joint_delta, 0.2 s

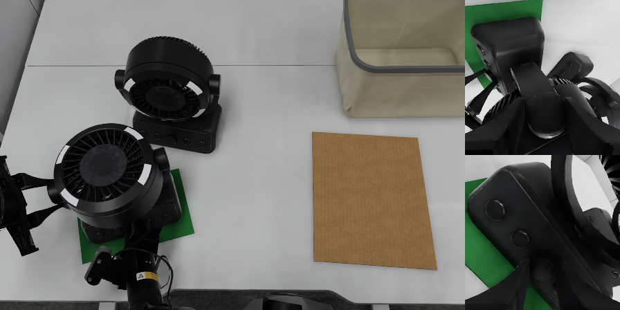R joints 84 146 -100 96 -53 -106, 236 221 45, 83 32 -46, 56 -49 67, 27. L joints 46 75 -40 -51 65 -36, 259 344 181, 53 -44 -72, 84 35 41, 39. Camera 0 3 854, 45 2 -89, 2 -100 -2

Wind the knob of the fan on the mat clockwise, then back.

R500499503495501470495 L500500500500500500481
